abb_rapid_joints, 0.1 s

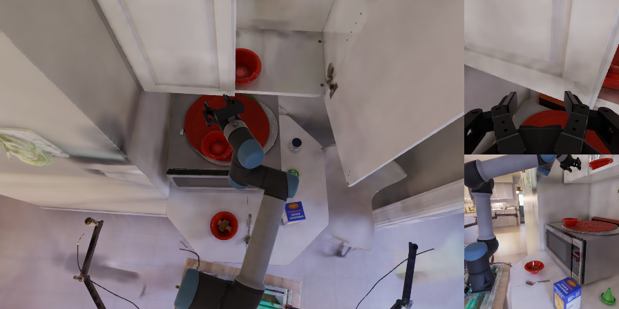R joints -187 -86 75 -142 -50 -18, 658 210 729, 76 55 -34, 59 -81 0, 60. Camera 140 55 1596, 36 7 -93, 19 -98 0
MoveAbsJ [-187.4,-86.3,75.4,-142.4,-50.0,-18.0], vmax, fine, tool0;
g_MoveTo 60.4;

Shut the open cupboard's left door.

MoveAbsJ [-190.4,-92.3,76.4,-136.2,-47.3,-19.9], vmax, fine, tool0;
g_MoveTo 84.5;
